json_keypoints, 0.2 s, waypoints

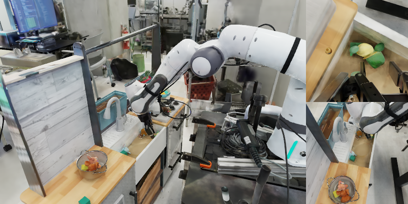R 602 -212 -43, -32 -11 -94, -34 94 0, 42. Camera 256 766 715, 30 -83 -47, -94 -33 0
{"arm": {"points": [641.2, -198.0, 69.7, 613.0, -240.9, -43.2, 591.7, -182.3, -42.9]}}

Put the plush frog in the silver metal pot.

{"arm": {"points": [636.7, -199.6, 53.9, 608.8, -242.5, -59.0, 587.6, -184.2, -58.8]}}
